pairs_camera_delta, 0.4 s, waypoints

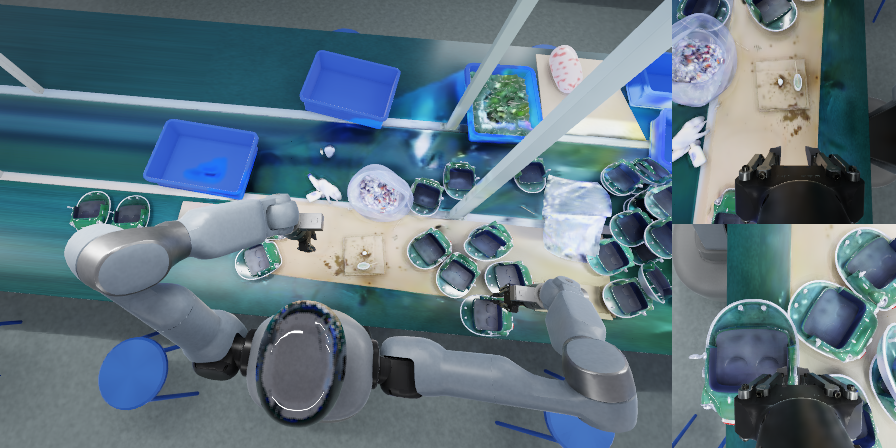R 560 269 1120, -16 26 95, 11 -95 28, 14. L -70 67 1032, 22 31 92, -4 95 -31, 35. Camera 1262, 1 -31 -95

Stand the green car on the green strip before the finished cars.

R: position x=+60 y=+38 z=+58 rotation rx=+0.0 ry=+0.8 rz=+0.4 grip=-14 | L: position x=+0 y=+1 z=+0 rotation rx=+0.2 ry=+0.2 rz=+0.4 grip=+2
